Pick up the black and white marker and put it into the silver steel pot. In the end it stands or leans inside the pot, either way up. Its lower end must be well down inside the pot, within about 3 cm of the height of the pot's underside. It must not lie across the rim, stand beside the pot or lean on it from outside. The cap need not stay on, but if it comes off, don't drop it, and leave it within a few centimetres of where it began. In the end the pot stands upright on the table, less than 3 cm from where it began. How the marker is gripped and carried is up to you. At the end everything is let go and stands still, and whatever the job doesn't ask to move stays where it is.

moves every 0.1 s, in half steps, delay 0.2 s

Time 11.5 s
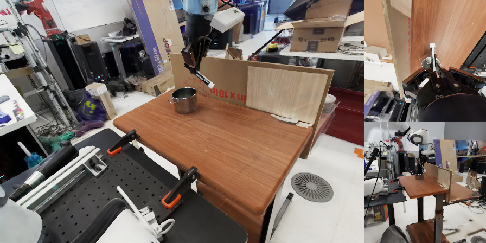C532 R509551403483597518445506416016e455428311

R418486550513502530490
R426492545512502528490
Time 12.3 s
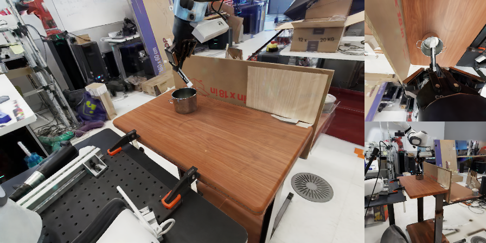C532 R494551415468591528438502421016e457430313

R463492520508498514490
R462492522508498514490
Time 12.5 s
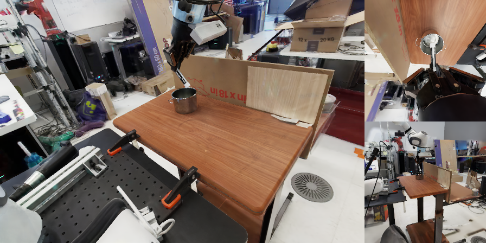C532 R493551416466590529438501422016e457430313

R461494524508498514490
R461494524508496514490
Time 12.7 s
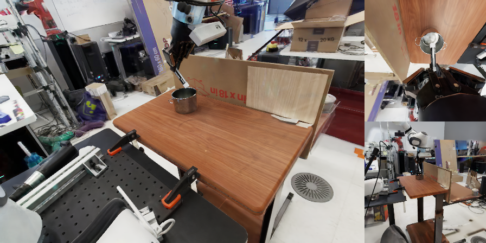C532 R492551416465589529437501422016e458430313

R467492520507496511490
R472490516507496511490
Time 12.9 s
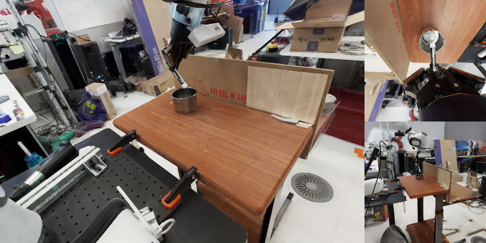C532 R491552417464588530437500423016e458431314

R474488513507496508490
R474488513507496508490
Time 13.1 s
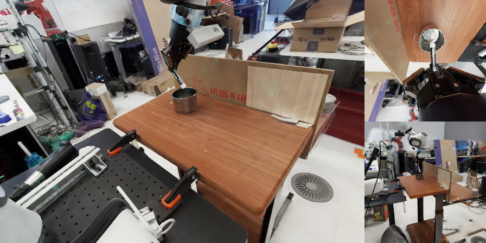C532 R490552418463588530436500423016e458431314

R474488513507496508490
R474488513507496508490
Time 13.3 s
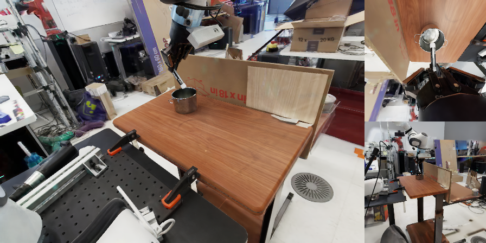C532 R490552418463588530436500423016e459431314

R479490509506494506490
R485494503504494505490
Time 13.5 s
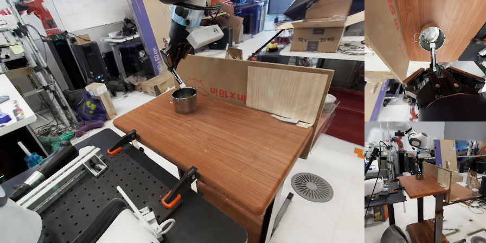C532 R489552419462587531436500423016e459431314

R490496497
R496498495
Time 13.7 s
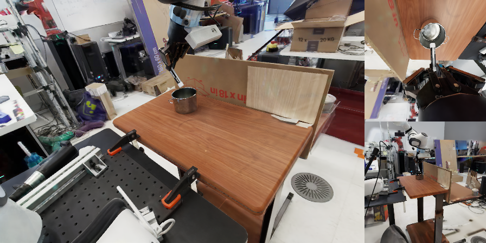C532 R488551420461586532437500423016e459431314

hold
hold
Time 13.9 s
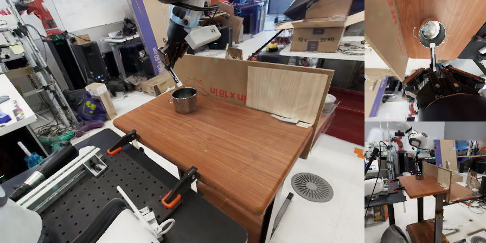C532 R487551420460586533438500422016e459431314

hold
hold
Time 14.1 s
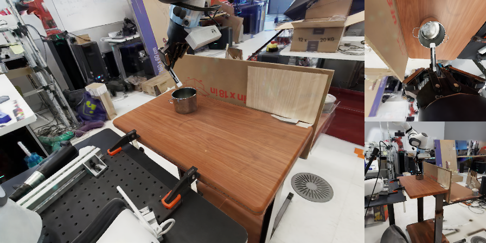C532 R487551419459585532438500422016e459431314

R508528493
R517554487
R520562486
R524572486
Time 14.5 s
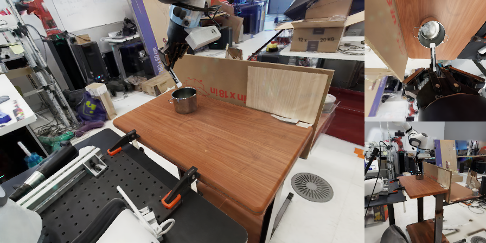C532 R487551419459585532438500421016e459431314

R525570489
R526564492
